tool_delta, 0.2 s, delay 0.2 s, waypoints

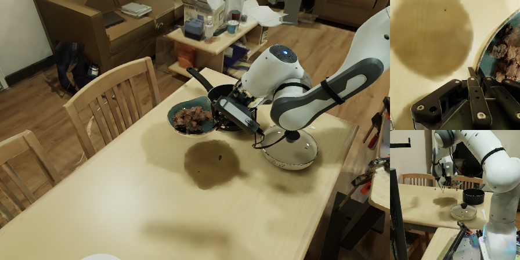R 84 658 709, -41 89 19, -81 -45 38, 7. Camera 800, 1 69 72, 100 -2 0

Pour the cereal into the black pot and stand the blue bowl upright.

R495494495500499501493
